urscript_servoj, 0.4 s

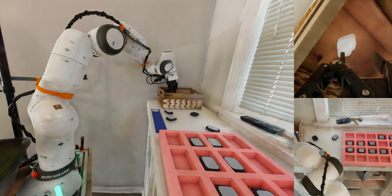R joints 27 22 -6 -92 2 135 86, 706 286 72, 35 14 -93, 84 39 38, 55. Camera 150 -474 286, 39 89 -26, 92 -38 7
servoj([0.4708, 0.3771, -0.0998, -1.6013, 0.0335, 2.3621, 1.4990])
rq_move(95)

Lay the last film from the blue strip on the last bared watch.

servoj([0.4844, 0.2669, -0.1110, -1.5022, -0.0078, 2.1187, 1.5996])
rq_move(97)
